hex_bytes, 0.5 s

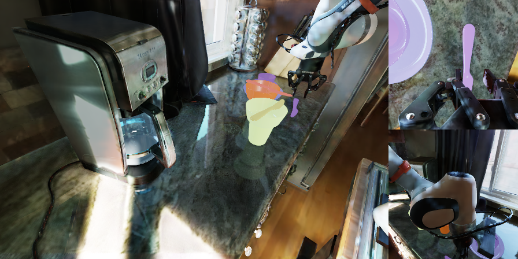R 448 357 719, 6 99 9, 89 -1 -45, 35. Camera 420, 1 61 79, 100 -1 0

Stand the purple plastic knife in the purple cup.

8AC7EE9B8800800800932
